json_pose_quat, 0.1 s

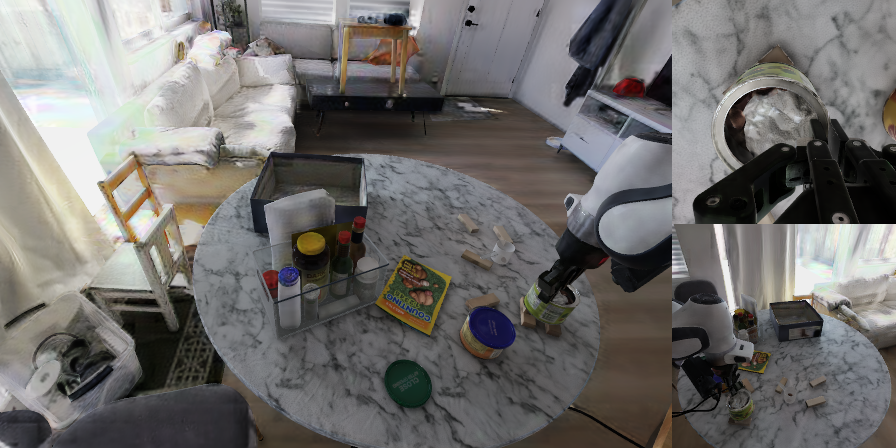R 415 -172 99, 1 0 -100, 18 98 0, 9. Camera 370 452 604, 59 -51 -63, -62 -78 6
{"arm": {"position": [0.415, -0.172, 0.099], "rotation": [0.004, 0.090, 0.996, -0.001], "gripper": 0.009}}

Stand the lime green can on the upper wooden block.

{"arm": {"gripper": 0.000}}
